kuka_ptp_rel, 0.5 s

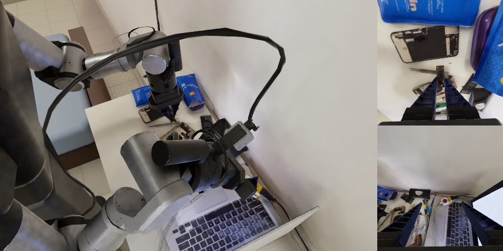R joints -11 -7 -7 -137 -14 88 -92, 438 -220 224, 79 12 -60, 13 -99 -3, 103. L joints -35 11 -14 -87 20 102 -24, 389 117 41, 7 -4 -100, 100 -5 7, 19. Camera 200 -414 761, 26 52 -81, 90 -44 0

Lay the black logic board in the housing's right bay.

L: PTP_REL {A1 1.30, A2 -5.80, A3 6.41, A4 -0.09, A5 -4.49, A6 3.13, A7 -38.12}
L: GRIP(5.8)
